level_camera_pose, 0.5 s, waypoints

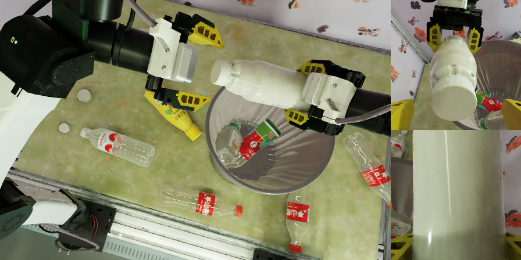R 181 412 176, -68 54 49, 25 -46 85, 57. L 23 353 182, 93 34 -11, -24 36 -90, 76. Camera 773, 1 97 25, 100 -1 0
R545603294432554549525454585057 L506588296593534489476536410076

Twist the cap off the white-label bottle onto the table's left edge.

R545603294432554549524454585039 L508589295594532490477540411076
